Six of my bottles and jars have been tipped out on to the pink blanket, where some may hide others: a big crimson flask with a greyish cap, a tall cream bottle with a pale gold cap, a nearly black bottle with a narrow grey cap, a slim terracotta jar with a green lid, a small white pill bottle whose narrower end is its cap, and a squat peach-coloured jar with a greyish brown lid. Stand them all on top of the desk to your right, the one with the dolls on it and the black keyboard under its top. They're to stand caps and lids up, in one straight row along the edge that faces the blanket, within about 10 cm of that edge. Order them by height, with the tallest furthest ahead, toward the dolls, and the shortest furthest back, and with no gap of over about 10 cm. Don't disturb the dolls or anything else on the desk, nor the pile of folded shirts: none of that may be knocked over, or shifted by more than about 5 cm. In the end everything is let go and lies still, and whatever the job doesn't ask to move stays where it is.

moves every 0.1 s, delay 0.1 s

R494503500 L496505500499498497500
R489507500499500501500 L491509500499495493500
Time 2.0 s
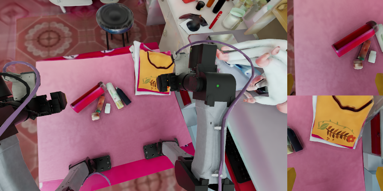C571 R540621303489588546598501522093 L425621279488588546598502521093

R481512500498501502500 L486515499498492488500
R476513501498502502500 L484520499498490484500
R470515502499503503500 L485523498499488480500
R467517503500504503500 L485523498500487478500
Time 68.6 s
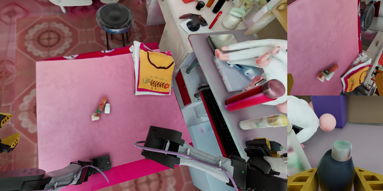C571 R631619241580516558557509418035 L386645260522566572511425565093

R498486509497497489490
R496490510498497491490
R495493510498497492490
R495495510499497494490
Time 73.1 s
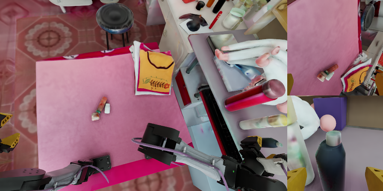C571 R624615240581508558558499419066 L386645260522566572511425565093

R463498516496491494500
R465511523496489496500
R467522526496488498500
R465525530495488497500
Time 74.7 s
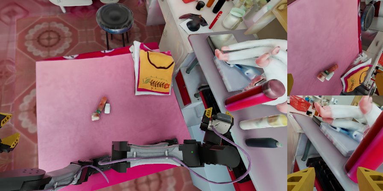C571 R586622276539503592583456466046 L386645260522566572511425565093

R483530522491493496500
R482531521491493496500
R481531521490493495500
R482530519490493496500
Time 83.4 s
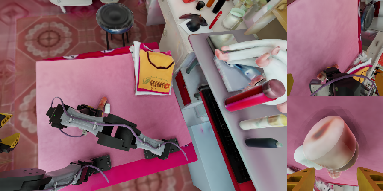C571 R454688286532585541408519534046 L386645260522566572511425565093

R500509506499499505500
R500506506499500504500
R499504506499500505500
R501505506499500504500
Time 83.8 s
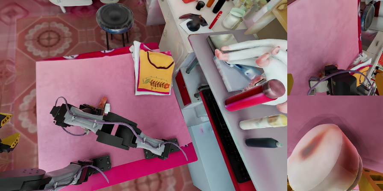C571 R454692287531586541407518533046 L386645260522566572511425565093

R503507505499500503500
R503506505499500503500
R502504504499500503500
R502503503499500503500
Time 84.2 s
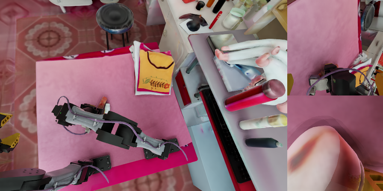C571 R455693288531586541407518533046 L386645260522566572511425565093

R502503503499500503500
R502503503499500503500
R502503503499500503500
R502503503499500503500
R502503503499501503500
R502503503499501503500
R502503503499501503500
R502503503499501503460
R502503503499501503460
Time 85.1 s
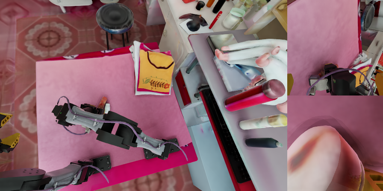C571 R455693288531586542407517533031 L386645260522566572511425565093

R502501502499500502470
R501501501499500502470
R501501501499500502470
R501501501
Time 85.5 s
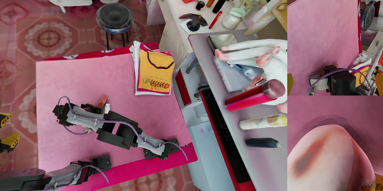C571 R455693288530586542407516533031 L386645260522566572511425565093

R501501501
R501501501
R501501502
R501501502
R501501501
R501501501
R501501501
R501491501
R501481501
R506468505498503503490
R511455508498506504490
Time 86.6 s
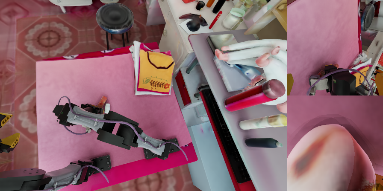C571 R456693289530586540407516534031 L386645260522566572511425565093

R524441513498511507490
R533429517500515511490
R545426516500518513490
R555432513500521513490
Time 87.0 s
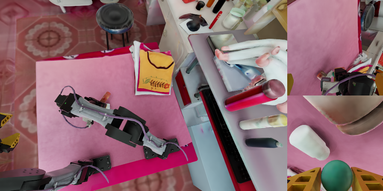C571 R463678296526589537411508545031 L386645260522566572511425565093

R562443508499523511490
R563451504498523511490
R557460499499521511490
R550465495499519511490
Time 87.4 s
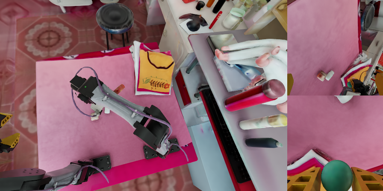C571 R482663301524592531423498564031 L386645260522566572511425565093

R544469493500518511490
R528478492499512508490
R529479491500512508490
R532479490500513508490
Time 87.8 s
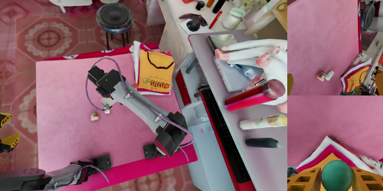C571 R493657301521594528433493574031 L386645260522566572511425565093

R539477490501516510490
R543473490502518511490
R543474487503518511490
R538478485502516510490
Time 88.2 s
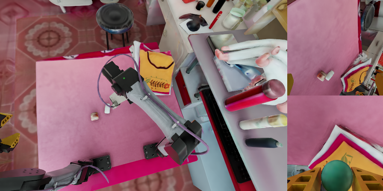C571 R507651301518595527447486584031 L386645260522566572511425565093

R538481483502517510490
R538482483502517511490
R536483483502516510490
R536482481503517511490
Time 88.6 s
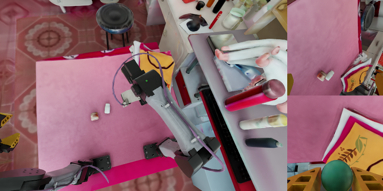C571 R520647298515595526464480591031 L386645260522566572511425565093

R535483480504517511490
R532486480504516510490
R532485480505516510490
R531484479506516510490
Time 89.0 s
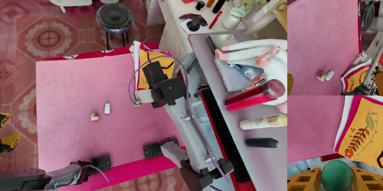C571 R532643293512595528482474595031 L386645260522566572511425565093

R528486481505515509490
R528484479506515508490
R529484479507515508490
R526486480506514507490
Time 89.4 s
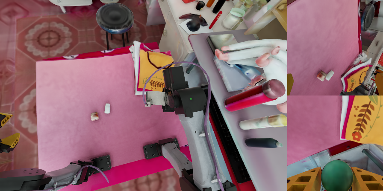C571 R546638287512594532506467594030 L386645260522566572511425565093

R526484479507513507490
R525484479508513506490
R522484482508511505490
R522481482509511504490
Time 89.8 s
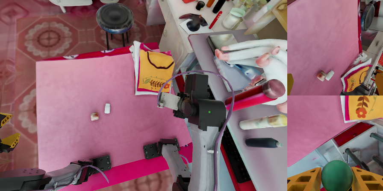C571 R555635281515593533523464590030 L386645260522566572511425565093

R523479482510512504490
R519479486510510503490
R519474487512511502490
R521471487514512501490
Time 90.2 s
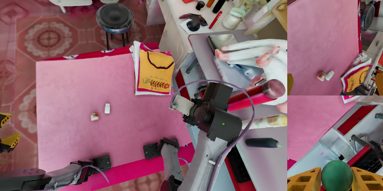C571 R565633275518592534539462584030 L386645260522566572511425565093

R517474490513510501490
R519474489513510499490
R519474489514510499490
R516476492513508499490
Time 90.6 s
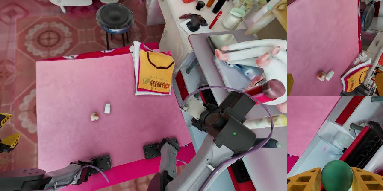C571 R574629269523590536556458571030 L386645260522566572511425565093

R518475492514509498490
R520475493515509497490
R517477495513508497490
R519475494514508496490
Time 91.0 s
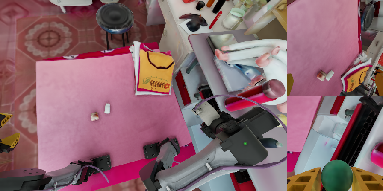C571 R582626262531588537569453555030 L386645260522566572511425565093

R523473494515509495490
R522475494514509495490
R523475494514508495490
R525474492515508494490
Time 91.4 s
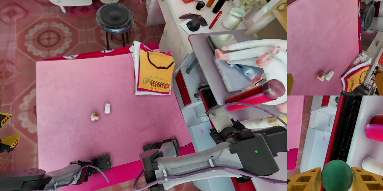C571 R590623256535585540578450538030 L386645260522566572511425565093

R523474493514508493490
R523472491515508492490
R525470491516509492490
R524471492514508492490
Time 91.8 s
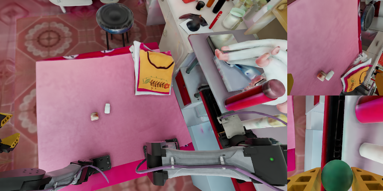C571 R597621250541582541583448522030 L386645260522566572511425565093

R525472490515509493490
R527471488517510493490
R522472492514508492490
R523473492516508494490
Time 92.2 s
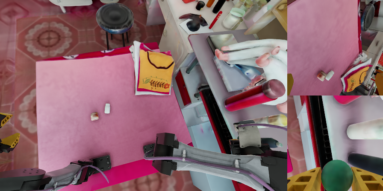C571 R605618242547577543585448502030 L386645260522566572511425565093

R524472492518510495490
R528470486522514498490
R529473486524514500490
R527474489525513502490
